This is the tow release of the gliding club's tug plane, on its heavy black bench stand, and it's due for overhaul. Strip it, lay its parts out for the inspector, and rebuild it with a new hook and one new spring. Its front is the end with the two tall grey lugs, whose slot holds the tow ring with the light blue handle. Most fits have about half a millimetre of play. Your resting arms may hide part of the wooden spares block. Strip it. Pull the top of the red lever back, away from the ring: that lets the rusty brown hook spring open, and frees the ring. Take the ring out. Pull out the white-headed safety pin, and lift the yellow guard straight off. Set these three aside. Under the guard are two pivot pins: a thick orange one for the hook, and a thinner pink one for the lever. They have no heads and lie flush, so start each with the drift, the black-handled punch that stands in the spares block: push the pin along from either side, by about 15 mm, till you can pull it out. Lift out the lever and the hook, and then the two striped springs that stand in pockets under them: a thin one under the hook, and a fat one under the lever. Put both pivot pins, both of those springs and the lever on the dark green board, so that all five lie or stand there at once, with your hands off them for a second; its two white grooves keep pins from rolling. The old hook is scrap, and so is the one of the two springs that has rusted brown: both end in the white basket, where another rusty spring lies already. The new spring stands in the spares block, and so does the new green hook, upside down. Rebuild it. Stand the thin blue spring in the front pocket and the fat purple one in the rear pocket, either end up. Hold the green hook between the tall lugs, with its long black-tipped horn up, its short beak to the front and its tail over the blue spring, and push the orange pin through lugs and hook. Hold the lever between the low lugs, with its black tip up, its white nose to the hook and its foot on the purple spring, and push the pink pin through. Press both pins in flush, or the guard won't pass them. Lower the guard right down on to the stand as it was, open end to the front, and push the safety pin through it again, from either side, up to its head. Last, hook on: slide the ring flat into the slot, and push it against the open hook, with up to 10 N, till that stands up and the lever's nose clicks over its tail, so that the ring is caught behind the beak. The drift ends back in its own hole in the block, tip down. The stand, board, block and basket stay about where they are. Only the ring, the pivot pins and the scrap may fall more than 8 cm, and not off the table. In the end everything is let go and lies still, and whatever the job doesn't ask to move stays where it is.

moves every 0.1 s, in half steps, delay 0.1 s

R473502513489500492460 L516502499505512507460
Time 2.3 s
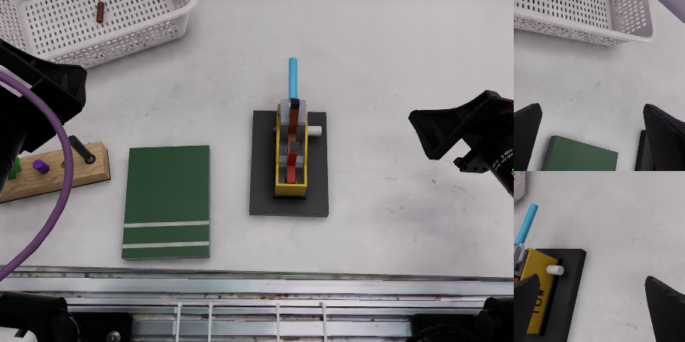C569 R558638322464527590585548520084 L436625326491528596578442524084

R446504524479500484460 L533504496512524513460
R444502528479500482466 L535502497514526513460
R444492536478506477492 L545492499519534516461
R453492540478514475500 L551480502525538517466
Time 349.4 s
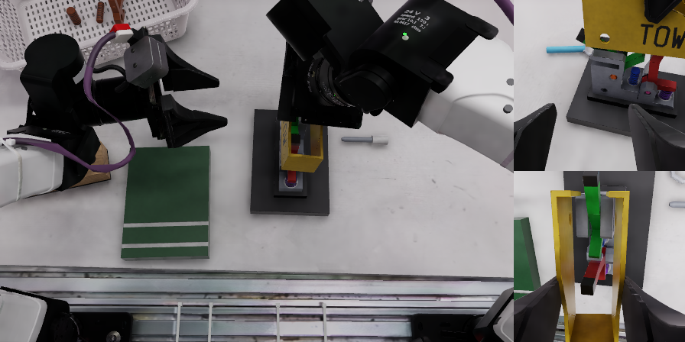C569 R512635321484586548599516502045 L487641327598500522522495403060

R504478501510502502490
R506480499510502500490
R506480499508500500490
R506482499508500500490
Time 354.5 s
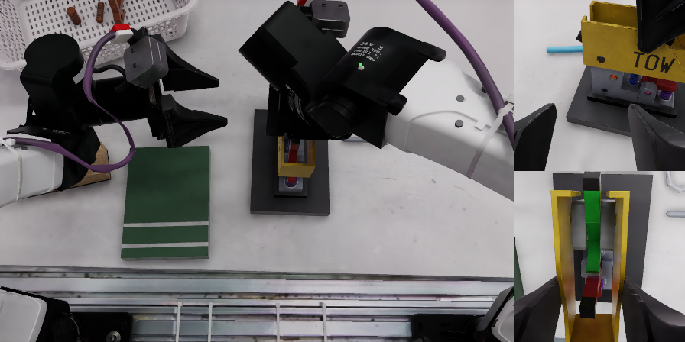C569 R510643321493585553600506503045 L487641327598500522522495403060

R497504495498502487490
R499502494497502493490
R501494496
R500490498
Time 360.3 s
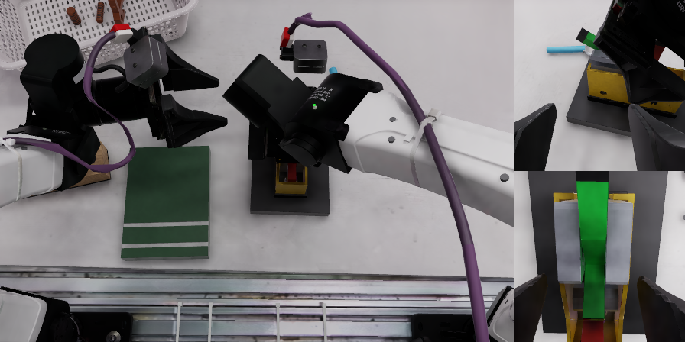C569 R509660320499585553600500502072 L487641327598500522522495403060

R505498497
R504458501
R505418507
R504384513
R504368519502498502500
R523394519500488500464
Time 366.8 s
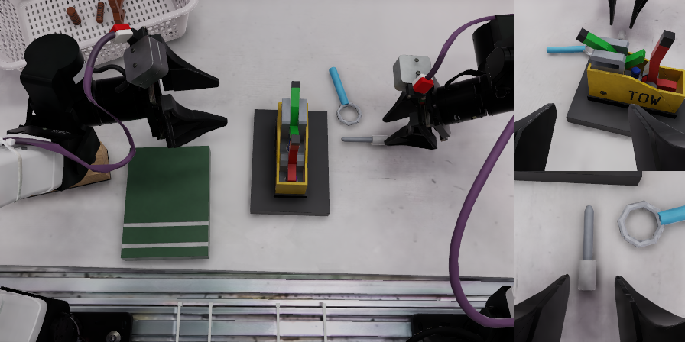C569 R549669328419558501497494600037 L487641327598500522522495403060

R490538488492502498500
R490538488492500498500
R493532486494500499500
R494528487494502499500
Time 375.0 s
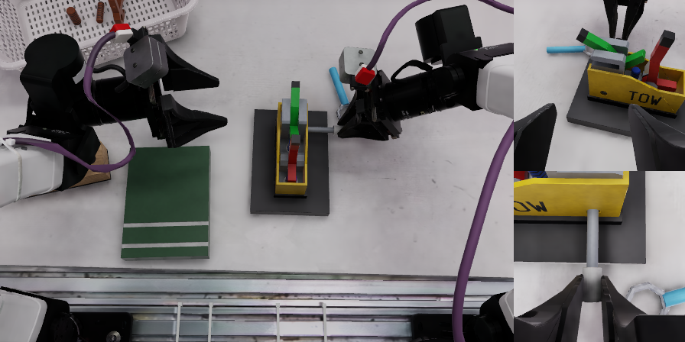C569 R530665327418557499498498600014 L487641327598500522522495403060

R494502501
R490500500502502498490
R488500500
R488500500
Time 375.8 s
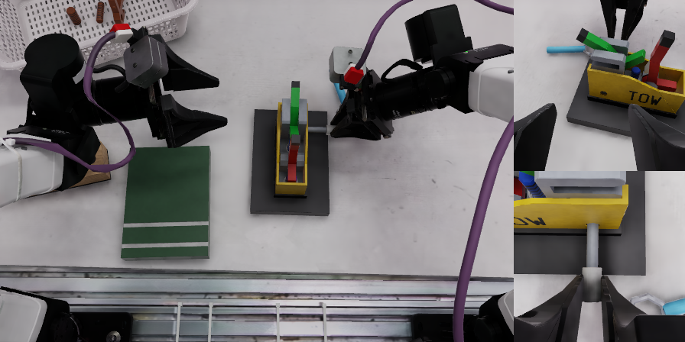C569 R527665327418558499498499600014 L487641327598500522522495403060

R481500502
R481500502
R479500502
R479500502
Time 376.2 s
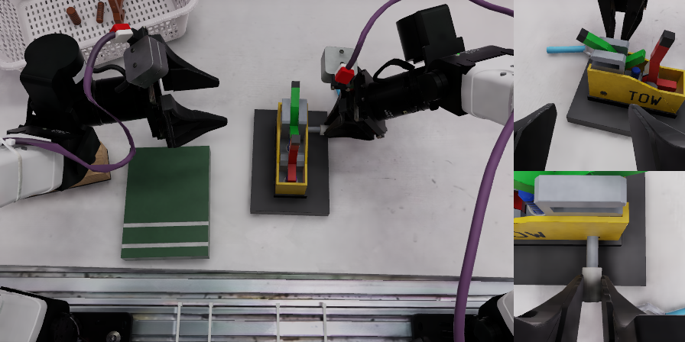C569 R524665327419558500499499600014 L487641327598500522522495403060

R477500504
R477500502
R483500503
R485500503
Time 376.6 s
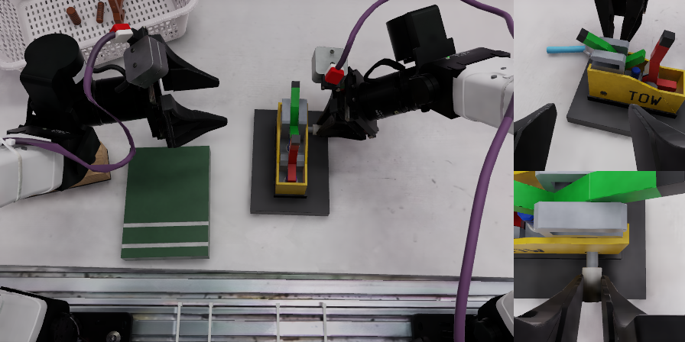C569 R521665327419558500499498600014 L487641327598500522522495403060

R485500503
R485500503
R485500503
R489500502
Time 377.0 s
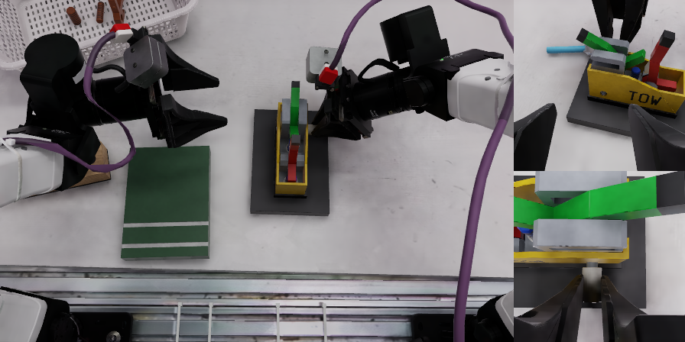C569 R519665328418558500499498600014 L487641327598500522522495403060

R491500502
R493500503
R495500503
R495500503
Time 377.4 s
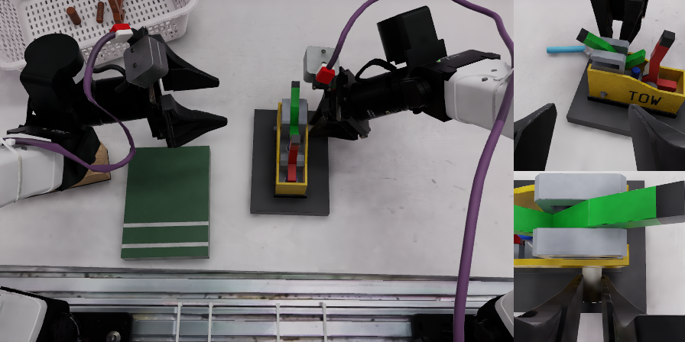C569 R519665328418558500499498600014 L487641327598500522522495403060

R495500503
R495500503
R495500503
R495500503
R495500503
R495500503
R495500503
R495500503
R495500503
R497500504
R497500504504498501523
R497500504504498501523
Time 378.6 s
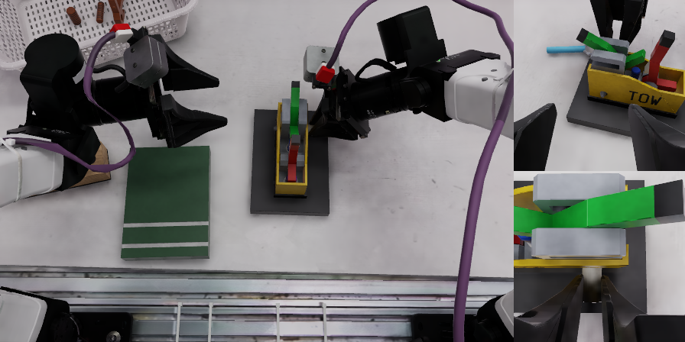C569 R519665328418558500500499600015 L487641327598500522522495403060

R498500502504498501521
R507502497
R507500497
R507500497
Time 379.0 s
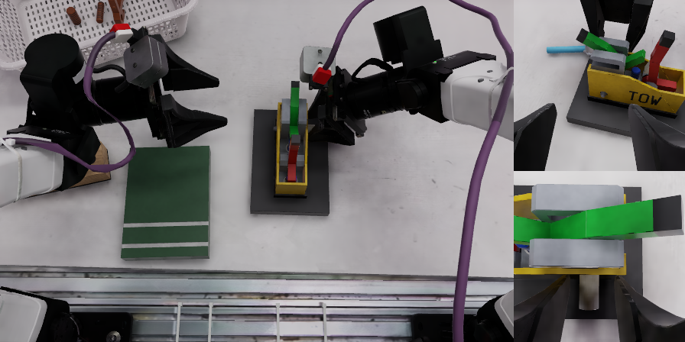C569 R517665328418557501498497600036 L487641327598500522522495403060

R507500497
R523486498496504499500
R540470502496506499500
R546456505495514497500
R551444512493524493500
R537442518492536490500
R530452522489546485500
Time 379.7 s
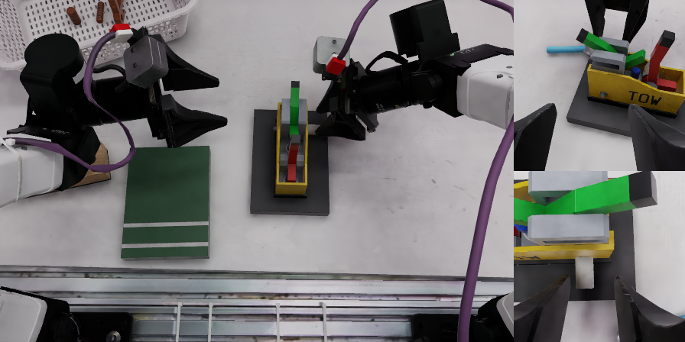C569 R521661330418556504503497600036 L487641327598500522522495403060

R531474529483556482500
R533490537482562480500
R534496544484566480500
R531496547485568481500
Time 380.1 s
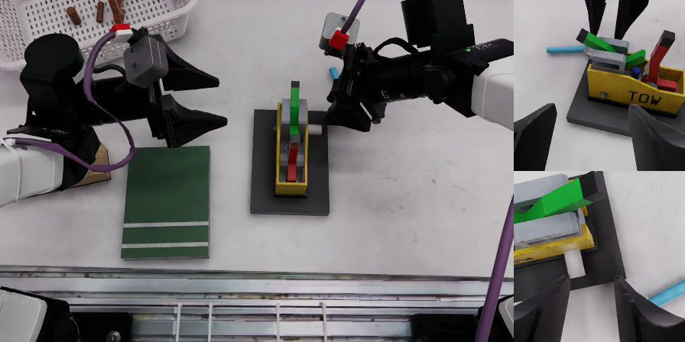C569 R524657333423562516523503597036 L487641327598500522522495403060

R529494549489568482500
R530492553491570482500
R532492555493570482500
R532494555493570482500
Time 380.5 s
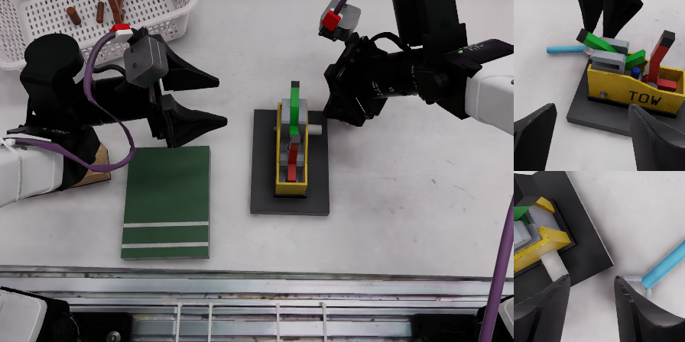C569 R525659337434569530548508587036 L487641327598500522522495403060

R534500556491570482500
R534508554489572482500
R539516551488572479500
R542520543486572479500
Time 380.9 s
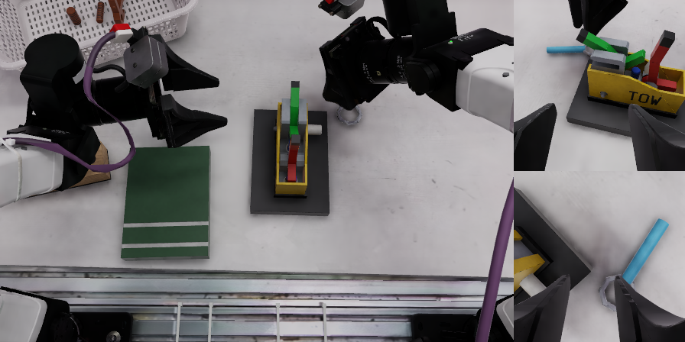C569 R526658344448573543570508571036 L487641327598500522522495403060

R543522539486570479500
R544524535486566479500
R540520524489554482500
R538522516491542484500
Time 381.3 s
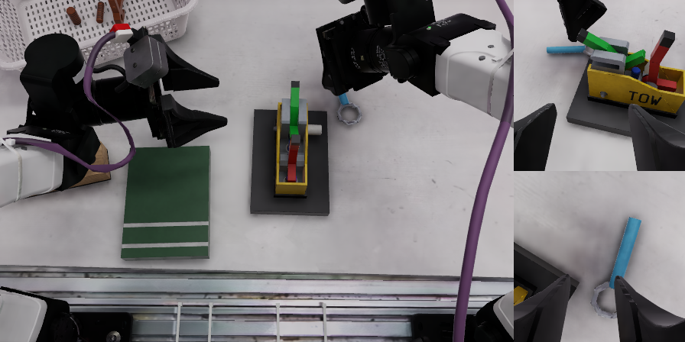C569 R527661350464579550586507551036 L487641327598500522522495403060

R535522509494532487500
R528520512496526487500
R526520513498524487500
R524518515498522487500
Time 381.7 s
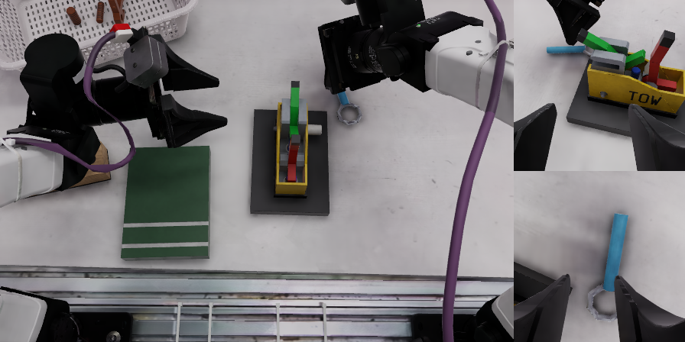C569 R529664351471581550591507541036 L487641327598500522522495403060

R521514516500520490500
R521508518502518490500
R522502514502516490500
R522498514504516491500
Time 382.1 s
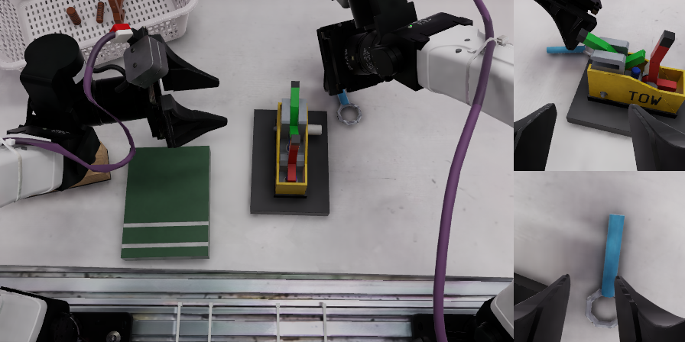C569 R529667352474583550592506538036 L487641327598500522522495403060

R520496514504514491500
R520496512504514491500
R520496512504512491500
R520496510504512491500
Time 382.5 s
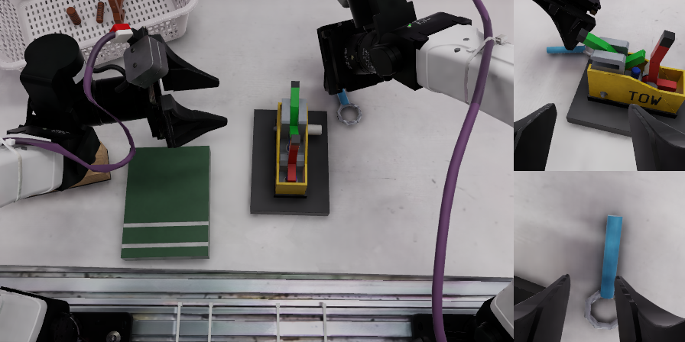C569 R529667353475583550593506537036 L487641327598500522522495403060

R518498510504510493500
R515500505501508494500
R510502502499506496500
R506502499
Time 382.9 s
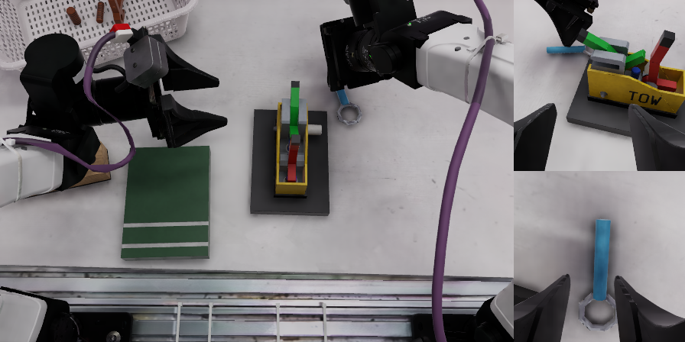C569 R531667354479582553594503533036 L487641327598500522522495403060

R505502497
R503504495
R501502494
R501502496
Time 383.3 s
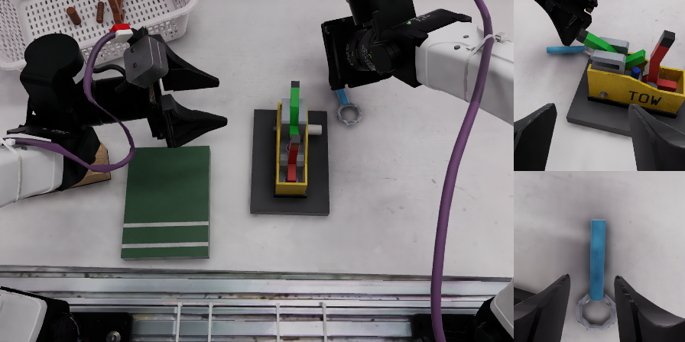C569 R532667354481583553595502532036 L487641327598500522522495403060

hold
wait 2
R499516504
R498530510500502498500
R500534510
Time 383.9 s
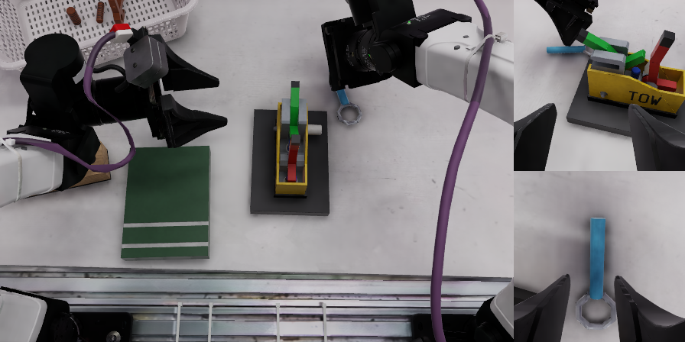C569 R532667354481583552595502532036 L487641327598500522522495403060

R499534516
R500526518
R500520520506502501500
R500516518506502501500
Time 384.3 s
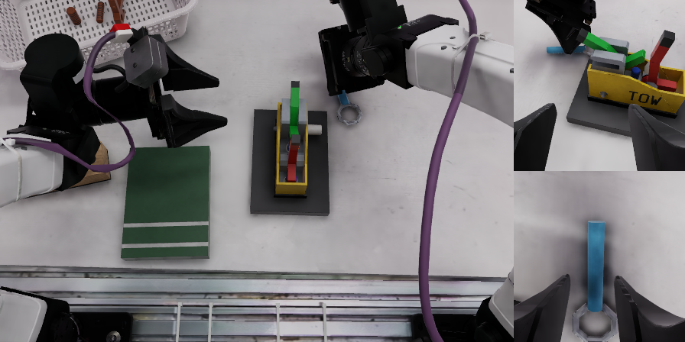C569 R531672355482584550595502532036 L487641327598500522522495403060

R501516515
R499516514
R499518516
R499522514
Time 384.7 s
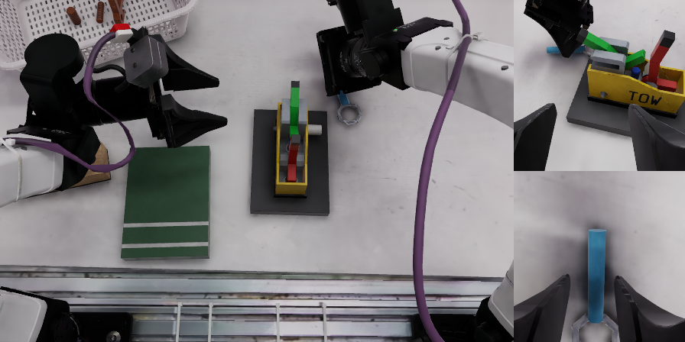C569 R531674356482584551595502532036 L487641327598500522522495403060

R502518513
R502510511
R503510507
R503510505
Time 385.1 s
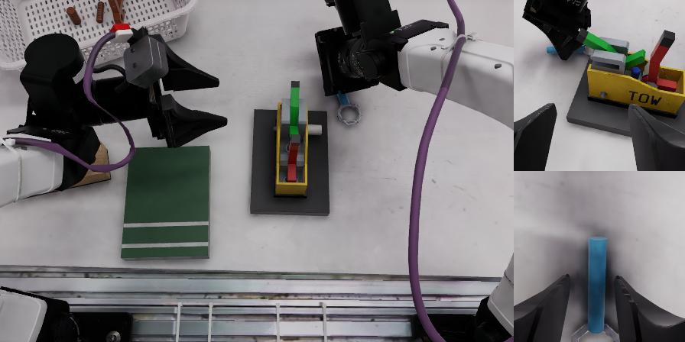C569 R531676357481584552595502532036 L487641327598500522522495403060

R503510505
R504510503
R506510499
R507510495
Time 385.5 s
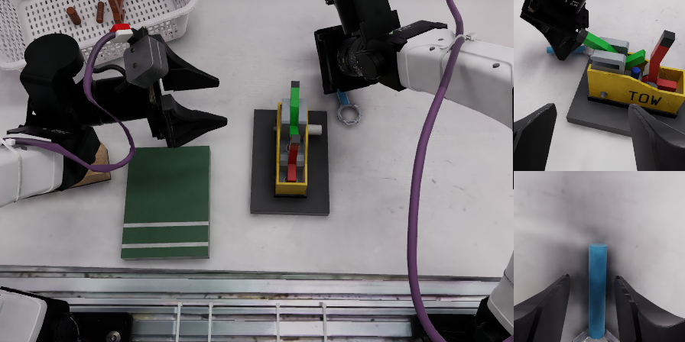C569 R530676358481582553595502531036 L487641327598500522522495403060

R507510493
R508510491
R506510491
R506510489
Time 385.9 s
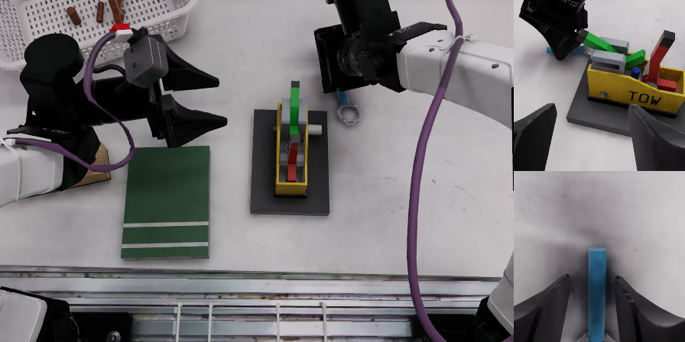C569 R530676359481582554595502531036 L487641327598500522522495403060

R506508489
R509512487495500497500
R511514484493502496500
R514516482493502496500
R516518479491502496500
R516518479491502496500
R516518481489502494500
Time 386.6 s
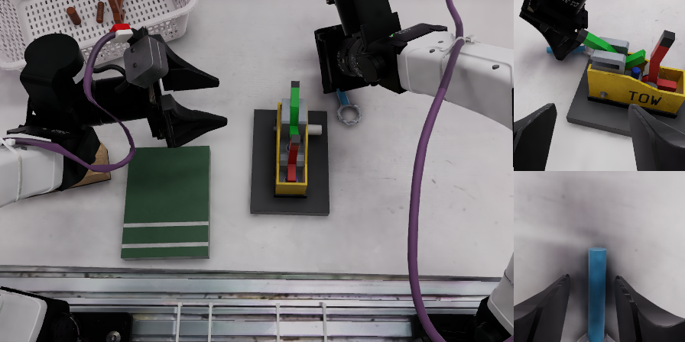C569 R530675359481581555595502531036 L487641327598500522522495403060

R516518481489502494500
R516518479489502494500
R516516481489502494464
R516518479489502494464
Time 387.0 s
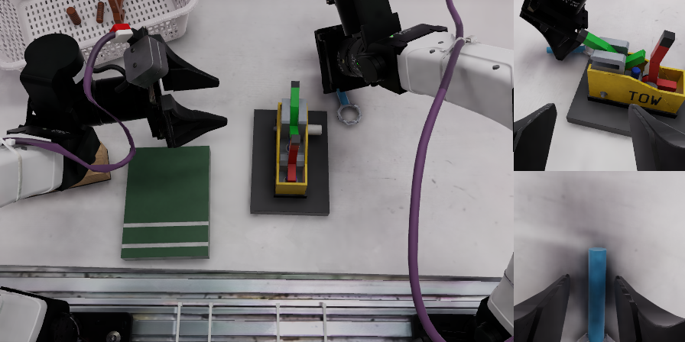C569 R531676359481581555595501531029 L487641327598500522522495403060

R513516478489500496478
R505516476488498498489
R505516476488498498489
R502514480490498498489
R495490483490500498490
R486466487492504498490
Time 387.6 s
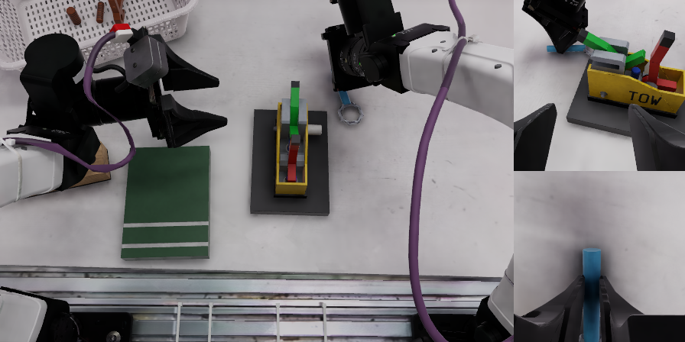C569 R532676359483581556595500530012 L487641327598500522522495403060

R468442498492510498490
R449418520498518500490
R417396547508526502490
R397374577519534506490
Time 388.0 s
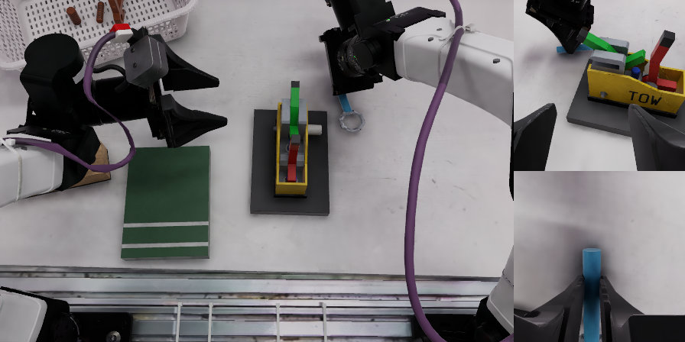C569 R530674354489589544597499526012 L487641327598500522522495403060

R420388576525530507490
R431392568525532507490
R440398557524532505490
R439400551525530507490
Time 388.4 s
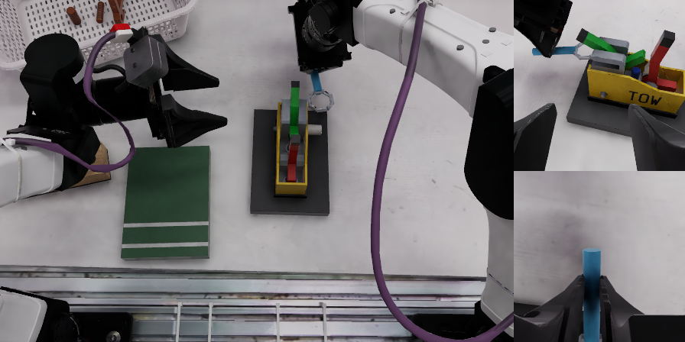C569 R519665360495590544599498515012 L487641327598500522522495403060

R439404541529524508490
R456420516527518509490
R467428514527512509490
R472432519528510512490
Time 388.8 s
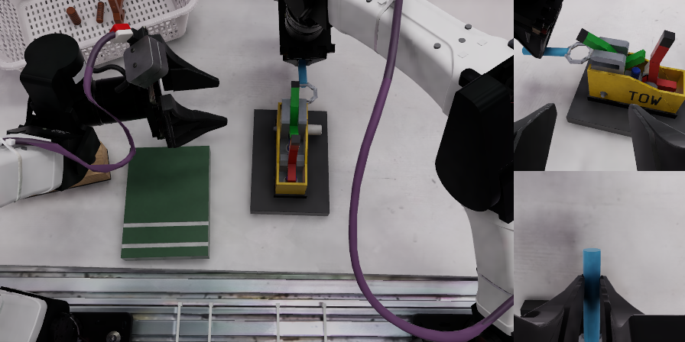C569 R514661359502590544600495506012 L487641327598500522522495403060

R474432527530508512490
R471430523530504514490
R466424518529502516490
R463422511527500516490
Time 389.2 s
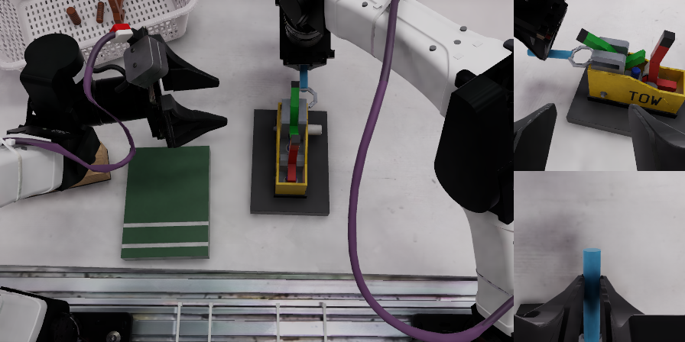C569 R515663359505590544600493502012 L487641327598500522522495403060

R462420505527498516490
R461420500526498515490
R461422502523496517490
R458424504521496516490
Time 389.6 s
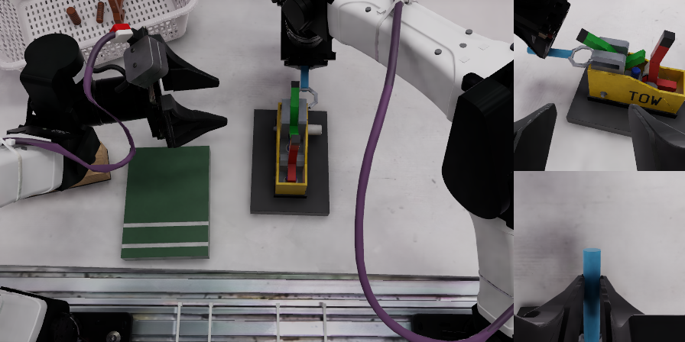C569 R516662359506588548600493500012 L487641327598500522522495403060

R458426504519496516490
R458426504519496516490
R458426504519496516490
R458426504519496516490
R460430504517496516490
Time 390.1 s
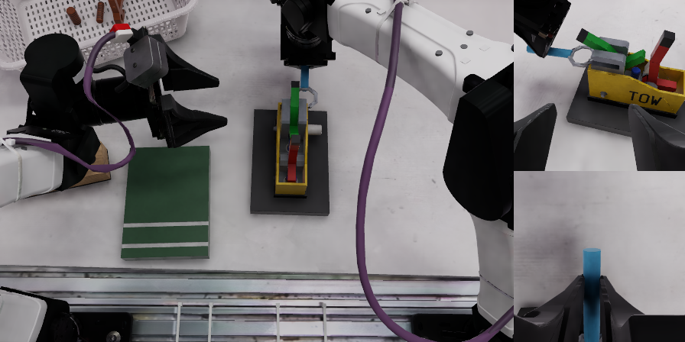C569 R516661359506587549600493500012 L487641327598500522522495403060

R467440504513496515490
R477462504508496512490
R487484504503498507490
R495496513
